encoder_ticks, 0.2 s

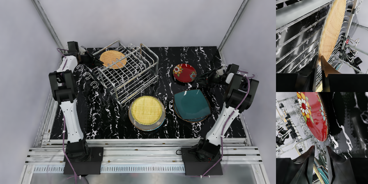R joints -27 127 80 -18 -55 31, 452 -359 55, 58 62 -53, -38 -37 -85, 19. L joints 8 138 113 -30 41 -45, 561 265 94, 53 -59 -61, 38 -48 79, 6. Camera -169 11 963, 50 1 -86, 0 -100 -1
1745,3494,2956,1842,1425,2398,19,2143,3619,3332,1712,2519,1535,6

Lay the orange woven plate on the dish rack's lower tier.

1733,3460,2967,1839,1416,2393,20,2145,3626,3337,1699,2538,1538,0
